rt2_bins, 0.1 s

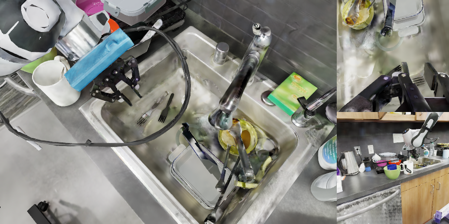R 572 -100 82, 14 -53 -84, -94 20 -28, 29. Camera 417 -356 560, 34 30 -89, 65 -76 0

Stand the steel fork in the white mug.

0 131 126 120 138 125 118 172
